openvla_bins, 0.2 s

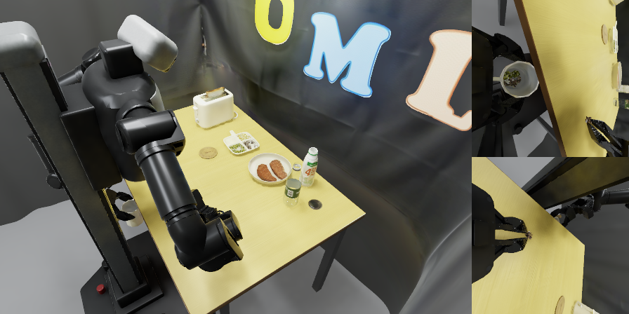R -231 246 1181, -64 7 76, 64 -49 59, 11. L -466 250 1323, 69 45 57, 21 63 -75, 80. Camera 962, 0 -76 -65

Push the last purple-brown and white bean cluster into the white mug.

121 124 133 129 125 125 31 128 128 128 128 128 128 106
